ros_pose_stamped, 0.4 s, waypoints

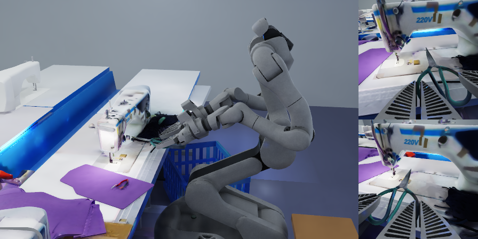R 436 15 74, 85 22 -47, 26 -96 2, 6. L 432 121 68, 86 -8 -50, -13 -99 -5, 7. Camera 110 1778 810, 13 -93 -34, -99 -14 0
right_pose: {position: {x: 0.4357, y: 0.0148, z: 0.0736}, orientation: {x: -0.850, y: -0.119, z: -0.509, w: 0.060}}
right_gripper: {position: 0.0063}
left_pose: {position: {x: 0.4320, y: 0.1208, z: 0.0677}, orientation: {x: 0.862, y: -0.069, z: 0.502, w: 0.009}}
left_gripper: {position: 0.0074}

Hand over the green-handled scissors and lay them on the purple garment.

right_pose: {position: {x: 0.4318, y: 0.0134, z: 0.0797}, orientation: {x: -0.850, y: -0.119, z: -0.509, w: 0.060}}
right_gripper: {position: 0.0221}
left_pose: {position: {x: 0.4328, y: 0.1208, z: 0.0695}, orientation: {x: 0.861, y: -0.068, z: 0.504, w: 0.009}}
left_gripper: {position: 0.0000}
